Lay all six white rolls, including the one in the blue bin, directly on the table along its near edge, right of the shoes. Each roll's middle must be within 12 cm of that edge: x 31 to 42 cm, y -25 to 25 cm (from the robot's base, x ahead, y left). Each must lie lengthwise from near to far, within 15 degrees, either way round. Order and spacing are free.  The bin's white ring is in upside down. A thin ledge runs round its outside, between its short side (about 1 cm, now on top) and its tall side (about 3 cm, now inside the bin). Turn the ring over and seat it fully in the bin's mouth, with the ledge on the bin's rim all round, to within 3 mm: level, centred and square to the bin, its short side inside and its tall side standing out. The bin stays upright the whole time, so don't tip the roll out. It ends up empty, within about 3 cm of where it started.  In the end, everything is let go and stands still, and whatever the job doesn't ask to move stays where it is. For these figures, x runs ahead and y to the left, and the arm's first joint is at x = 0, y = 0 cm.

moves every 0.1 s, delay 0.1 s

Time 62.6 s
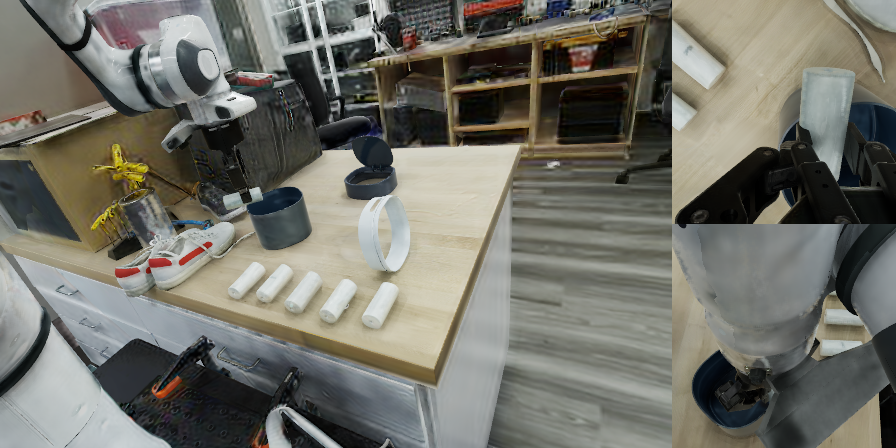C528 R431576437500600499470501595028e421447338

R465519448501446500490
R466527449502451500490
R470536454502459499490
R473541459502464500490
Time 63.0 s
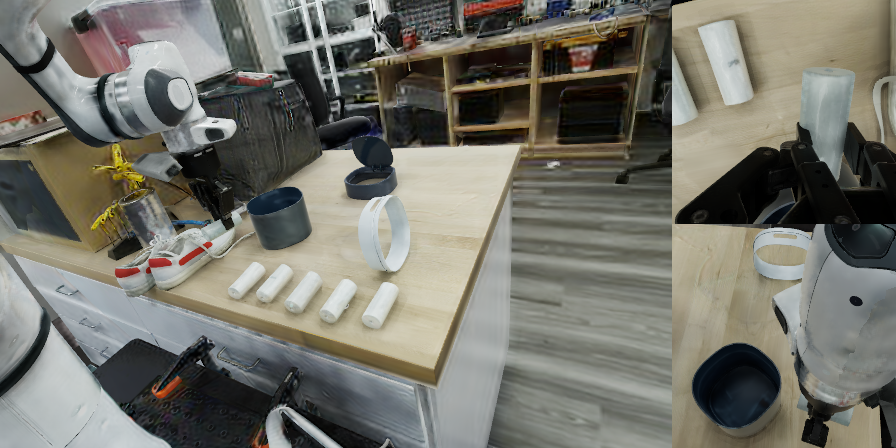C528 R420585423499600499424500565028e416444333

R482544473501475499490
R489548486501485499490
R494540497501493500490
R497533503
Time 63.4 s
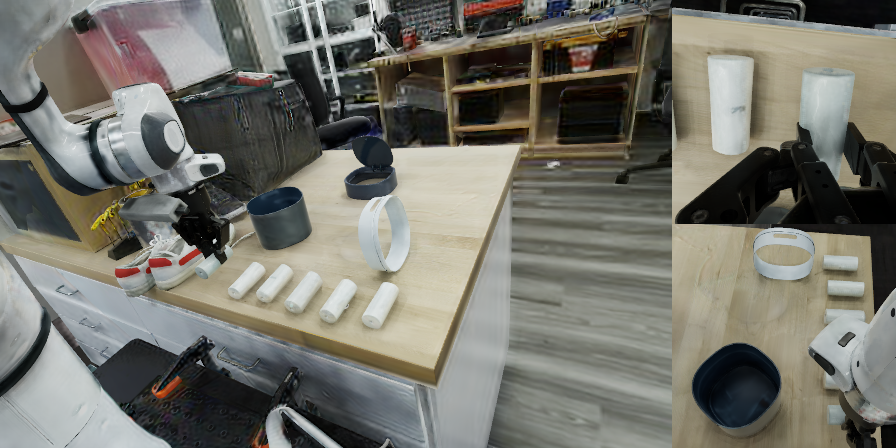C528 R414598413501600500409501542028e418446336

R499524506
R500518508
R500509510
R500504510
